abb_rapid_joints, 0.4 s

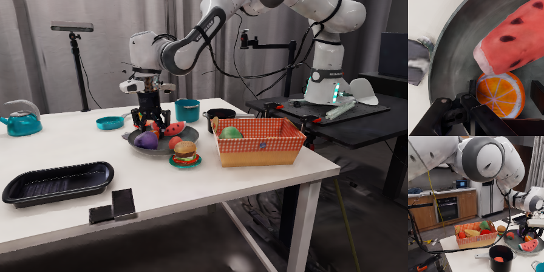R joints -15 64 11 -68 -11 129 -48, 735 -96 30, -3 2 -100, -71 71 3, 65. Camera 990 777 392, -43 -82 -38, -88 47 0
MoveAbsJ [-15.2,63.5,11.0,-68.1,-11.2,129.2,-47.8], vmax, fine, tool0;
g_MoveTo 65.2;

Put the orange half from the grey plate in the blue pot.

MoveAbsJ [-14.5,63.9,10.3,-67.2,-12.0,130.2,-48.1], vmax, fine, tool0;
g_MoveTo 60.5;
